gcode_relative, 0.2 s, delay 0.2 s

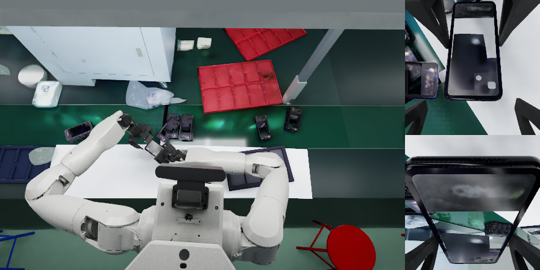R 400 215 126, 33 59 -74, -87 50 1, 72. L 441 285 176, -18 -38 -91, -86 50 -3, 89. Camera 21 -26 1413, 36 1 -93, 6 -100 2

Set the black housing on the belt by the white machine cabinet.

T1 G91 G1 X0.5 Y-1.0 Z-0.3 A0.0 B0.0 C0.0 S62.2
T2 G91 G1 X-0.9 Y-0.2 Z-1.6 A0.0 B0.1 C-0.1 S89.3
